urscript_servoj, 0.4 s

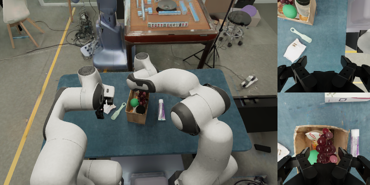R joints 27 20 1 -110 -1 130 -7, 552 34 168, 0 0 -100, -18 -98 0, 72. L joints 0 -41 0 -154 -1 112 45, 327 249 303, -1 -2 -100, -100 -1 1, 85. Camera -125 45 1134, 57 1 -82, 0 -100 -1
servoj([0.4636, 0.3518, 0.0179, -1.9199, -0.0104, 2.2728, -0.1179]) # right
rq_move(39) # right
servoj([0.0000, -0.7096, 0.0078, -2.6847, -0.0129, 1.9616, 0.7845]) # left
rq_move(0) # left

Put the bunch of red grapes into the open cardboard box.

servoj([0.4630, 0.3139, 0.0190, -1.9021, -0.0100, 2.2175, -0.1175]) # right
rq_move(38) # right
